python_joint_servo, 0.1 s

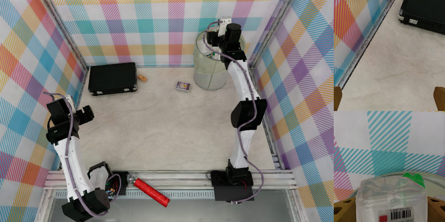R joints 5 122 126 -16 -2 -3, 636 -243 369, 97 11 -22, 12 -99 4, 59. L joints 25 50 59 -53 1 0, 235 415 253, 65 30 -70, 42 -91 0, 92. Camera -159 -1 970, 50 1 -87, 0 -100 -2
right.servo_j([0.095, 2.127, 2.200, -0.287, -0.029, -0.050])
right.gripper.move(0.059)
left.servo_j([0.445, 0.873, 1.037, -0.930, 0.013, 0.005])
left.gripper.move(0.092)

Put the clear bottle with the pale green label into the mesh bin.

right.servo_j([0.088, 2.135, 2.227, -0.321, 0.001, -0.016])
right.gripper.move(0.030)
